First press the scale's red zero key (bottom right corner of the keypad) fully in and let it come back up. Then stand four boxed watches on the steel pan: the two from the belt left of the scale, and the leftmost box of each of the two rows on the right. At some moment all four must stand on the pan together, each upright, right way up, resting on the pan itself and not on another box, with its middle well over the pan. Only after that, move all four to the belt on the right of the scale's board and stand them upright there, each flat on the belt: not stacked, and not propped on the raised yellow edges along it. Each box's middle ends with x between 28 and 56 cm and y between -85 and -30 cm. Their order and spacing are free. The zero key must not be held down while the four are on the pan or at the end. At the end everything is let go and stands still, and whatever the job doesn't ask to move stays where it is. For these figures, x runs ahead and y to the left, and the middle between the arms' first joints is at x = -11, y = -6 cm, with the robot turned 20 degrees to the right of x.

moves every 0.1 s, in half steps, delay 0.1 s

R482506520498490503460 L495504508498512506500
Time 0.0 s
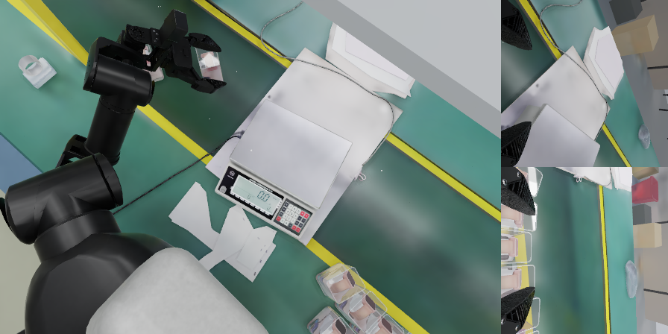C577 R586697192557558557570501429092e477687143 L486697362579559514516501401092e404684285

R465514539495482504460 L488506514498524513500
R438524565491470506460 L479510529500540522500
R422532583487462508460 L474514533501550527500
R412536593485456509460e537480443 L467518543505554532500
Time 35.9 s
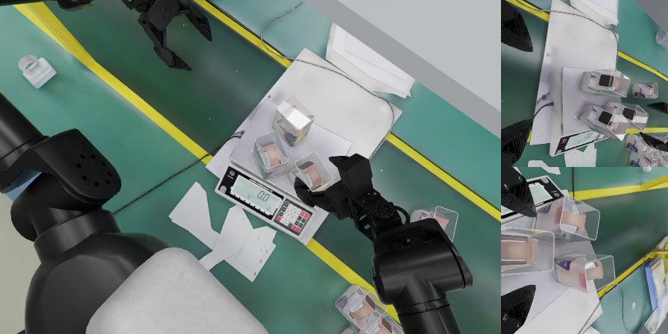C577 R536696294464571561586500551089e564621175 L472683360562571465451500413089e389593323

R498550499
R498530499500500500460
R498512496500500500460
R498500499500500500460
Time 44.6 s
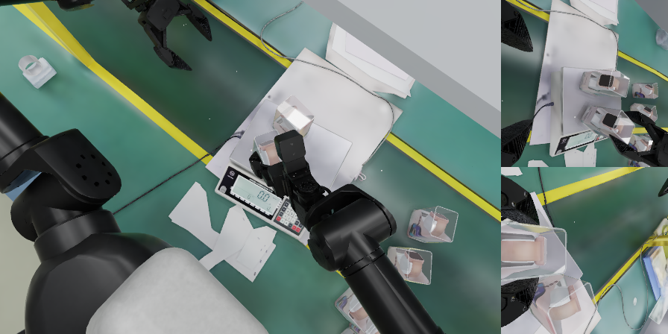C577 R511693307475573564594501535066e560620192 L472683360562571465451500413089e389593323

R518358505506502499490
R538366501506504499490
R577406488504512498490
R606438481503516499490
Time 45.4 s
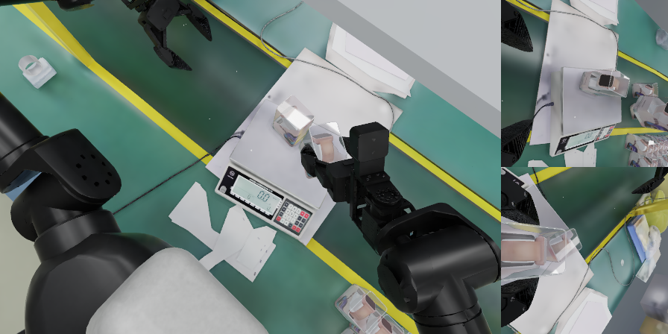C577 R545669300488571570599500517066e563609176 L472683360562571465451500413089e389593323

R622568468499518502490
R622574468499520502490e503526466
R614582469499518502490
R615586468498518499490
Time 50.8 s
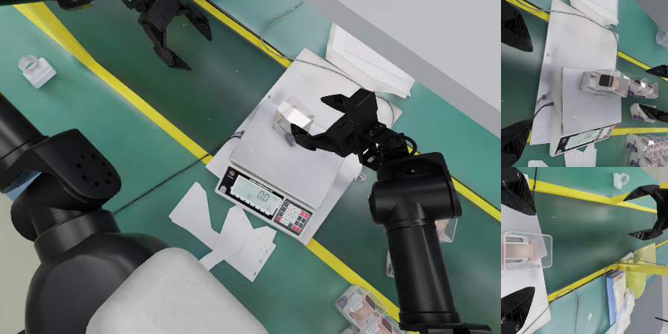C577 R530683327447557562576500565092e554624204 L472683360562571465451500413089e389593323

hold
R501504498
R501504498
hold
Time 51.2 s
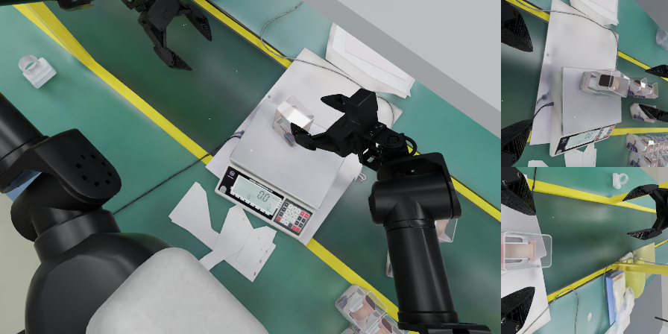C577 R530683327447557562576500565092e554625204 L472683360562571465451500413089e389593323

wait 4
R488516514505498503500
R475530527508498505500
R468550527506498509500
R471554526509498508500
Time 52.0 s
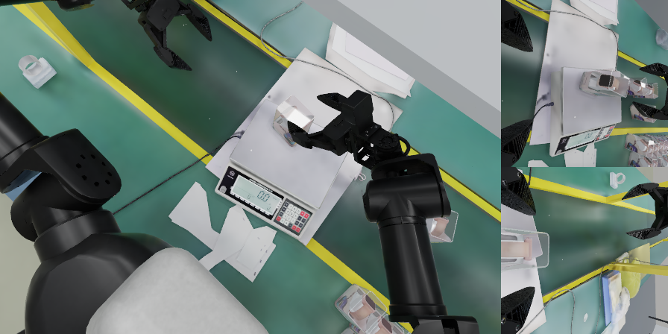C577 R528687331445553564575499566092e551629206 L472683360562571465451500413089e389593323

R484560513504500505500
R492560502
R498550499
R497544501
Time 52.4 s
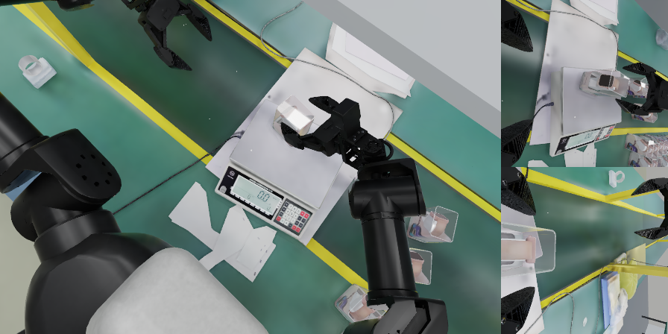C577 R526699333444551565575499566092e546639210 L472683360562571465451500413089e389593323

R493520503501500503460
R492500504499498504460
R496494507501498503460
R494496506501496503471
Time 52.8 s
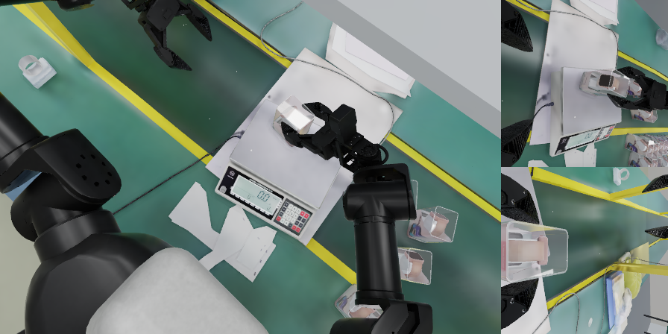C577 R526702333444551566576499565068e545644209 L472683360562571465451500413089e389593323

R498480499499498502474
R503462495499500502474
R531456468503514499474
R557462439503526499490
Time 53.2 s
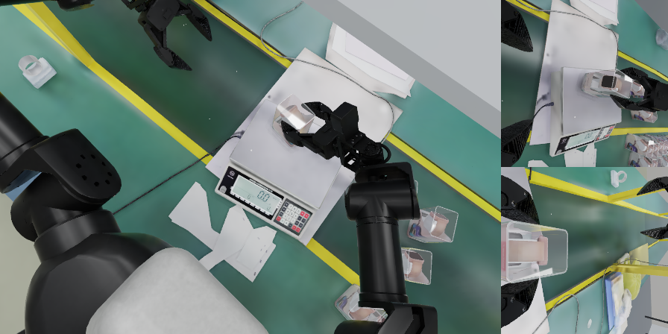C577 R527697330447550568579500562067e549643202 L472683360562571465451500413089e389593323

R575470411500532500490
R578466403503536499490
R581474398503538499490
R581484395502540501490
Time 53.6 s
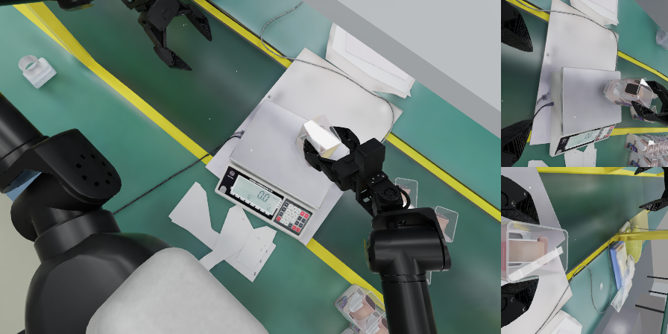C577 R545693311467551580592500538067e559641176 L472683360562571465451500413089e389593323

R581492395502540501490
R582496396502540501490
R584508397502540501490
R582514396500540500490
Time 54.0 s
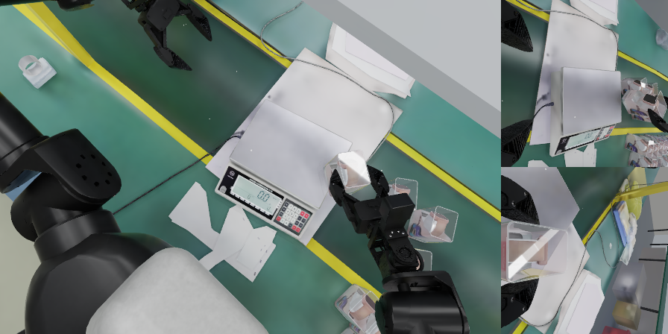C577 R561693292489550586599500512067e559640153 L472683360562571465451500413089e389593323

R581530398500540500490
R581538402502538501490
R573564407499536502490
R568580411500534500490
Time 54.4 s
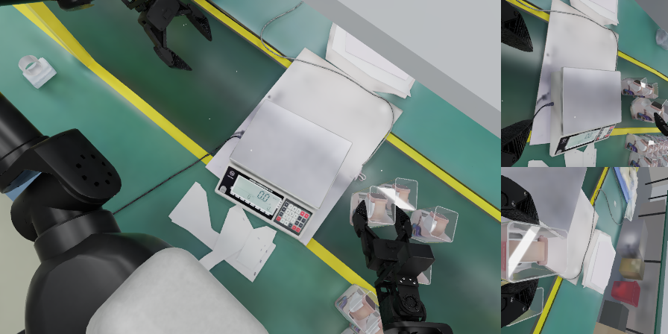C577 R581701269517550585598500480067e553641135 L472683360562571465451500413089e389593323

R548602431499524502490
R538618446497518501490
R519600472497510501490
R504582486
